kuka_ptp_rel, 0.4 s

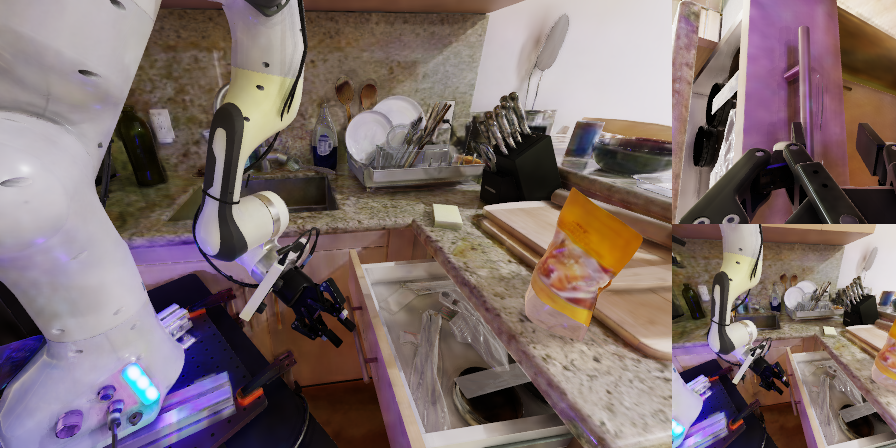R joints -10 33 16 -154 -100 107 73, 312 -156 72, 19 -87 -45, -44 33 -83, 44. Camera 39 -424 513, 61 64 -46, 72 -69 -1

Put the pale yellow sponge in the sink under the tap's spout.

PTP_REL {A1 0.07, A2 0.08, A3 -0.10, A4 0.05, A5 -0.03, A6 -0.01, A7 0.07}
GRIP(44.7)
